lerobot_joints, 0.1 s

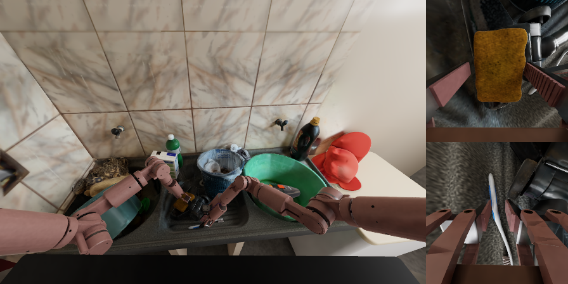R joints -53 106 73 -32 40 60 -72, 366 51 45, -12 50 -86, 99 3 -12, 24. L joints -114 -105 114 -73 -14 82 -10, 471 157 64, 3 -27 -96, -53 -82 22, 81. Torso joints 252. Base. Camera 56 -1 824, 77 0 -63, 0 -100 0
{"right_j1.pos": -52.5, "right_j2.pos": 105.8, "right_j3.pos": 73.4, "right_j4.pos": -31.8, "right_j5.pos": 39.9, "right_j6.pos": 59.7, "right_j7.pos": -71.5, "right_grip.pos": 29, "left_j1.pos": -113.6, "left_j2.pos": -105.1, "left_j3.pos": 114.3, "left_j4.pos": -72.7, "left_j5.pos": -14.4, "left_j6.pos": 82.3, "left_j7.pos": -10.3, "left_grip.pos": 100, "t1.pos": 252.2, "forward.pos": 0.0, "left.pos": 0.0, "turn_left.pos": 0.0}

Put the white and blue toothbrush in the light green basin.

{"right_j1.pos": -52.3, "right_j2.pos": 105.9, "right_j3.pos": 73.9, "right_j4.pos": -30.8, "right_j5.pos": 40.1, "right_j6.pos": 59.8, "right_j7.pos": -72.1, "right_grip.pos": 0, "left_j1.pos": -114.1, "left_j2.pos": -105.1, "left_j3.pos": 114.3, "left_j4.pos": -72.1, "left_j5.pos": -14.7, "left_j6.pos": 82.3, "left_j7.pos": -10.2, "left_grip.pos": 68, "t1.pos": 252.2, "forward.pos": -0.1, "left.pos": 0.0, "turn_left.pos": 0.0}
